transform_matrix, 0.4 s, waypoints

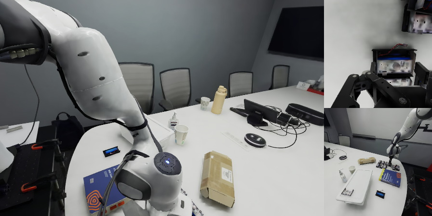R 465 -380 33, -1 0 -100, -6 100 0, 76. Camera 293 -611 664, 47 76 -45, 87 -49 8
matrix: -0.998 -0.065 -0.007 0.465 -0.065 0.998 0.004 -0.380 0.007 0.004 -1.000 0.033; gripper: 0.076

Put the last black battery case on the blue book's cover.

matrix: -0.998 -0.068 -0.006 0.463 -0.068 0.998 0.002 -0.375 0.006 0.003 -1.000 0.057; gripper: 0.081
